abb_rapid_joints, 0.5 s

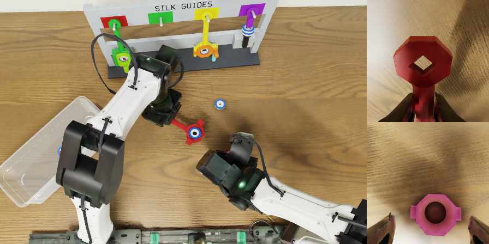R joints 53 79 33 -26 31 59, 221 -107 53, 56 -12 -82, -23 -97 -1, 63. L joints -24 115 90 -66 13 -80, 328 69 84, -12 -17 -98, 85 -53 -1, 14. Camera 43 39 904, 32 -1 -95, -2 -100 0
T_ROB_R: MoveAbsJ [52.8,79.3,32.7,-26.1,31.5,59.3], vmax, fine, tool0;
T_ROB_R: g_MoveTo 63.4;
T_ROB_L: MoveAbsJ [-23.7,115.0,89.8,-66.0,12.5,-80.5], vmax, fine, tool0;
T_ROB_L: g_MoveTo 13.7;

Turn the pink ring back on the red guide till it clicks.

T_ROB_R: MoveAbsJ [52.0,80.2,31.5,-23.3,31.5,58.3], vmax, fine, tool0;
T_ROB_R: g_MoveTo 63.6;
T_ROB_L: g_MoveTo 0.0;
